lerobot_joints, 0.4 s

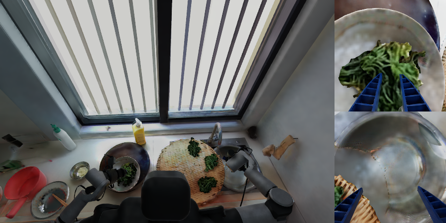R joints -25 -93 33 -104 -61 61 -21, 396 -515 298, 35 -32 -88, -61 -79 4, 100. L joints 7 59 6 -139 -126 -74 -145, 336 264 298, 50 -23 -84, 23 -89 38, 30. Camera -91 -27 1367, 69 -1 -73, 0 -100 1
{"right_j1.pos": -24.6, "right_j2.pos": -92.6, "right_j3.pos": 32.8, "right_j4.pos": -104.1, "right_j5.pos": -61.2, "right_j6.pos": 61.3, "right_j7.pos": -21.3, "right_grip.pos": 98, "left_j1.pos": 7.4, "left_j2.pos": 59.0, "left_j3.pos": 5.7, "left_j4.pos": -138.8, "left_j5.pos": -125.6, "left_j6.pos": -73.5, "left_j7.pos": -145.0, "left_grip.pos": 30}

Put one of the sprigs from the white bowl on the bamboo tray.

{"right_j1.pos": -24.6, "right_j2.pos": -92.6, "right_j3.pos": 32.8, "right_j4.pos": -104.1, "right_j5.pos": -61.2, "right_j6.pos": 61.3, "right_j7.pos": -21.3, "right_grip.pos": 98, "left_j1.pos": 2.3, "left_j2.pos": 62.0, "left_j3.pos": 7.3, "left_j4.pos": -142.3, "left_j5.pos": -120.8, "left_j6.pos": -77.6, "left_j7.pos": -147.0, "left_grip.pos": 24}
